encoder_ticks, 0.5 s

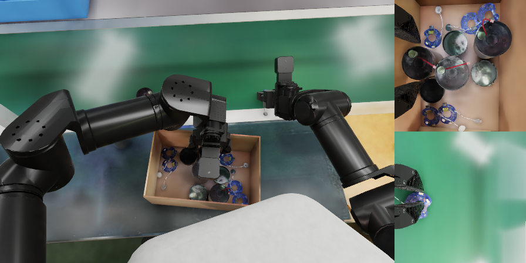R joints -37 -25 30 -69 -56 49 -25, 624 -254 10, 59 -1 -81, -1 -100 1, 17. L joints -78 17 -98 -82 -24 -28 -74, 396 -25 87, 0 0 -100, 16 99 0, 65. Camera 148 28 861, 38 -2 -93, -7 -100 0
1624,1768,2392,1264,1411,2610,1758,17,1161,2242,931,1114,1780,1731,1211,65

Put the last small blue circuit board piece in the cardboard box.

1616,1713,2400,1175,1394,2668,1803,11,1135,2252,952,1072,1818,1748,1170,64
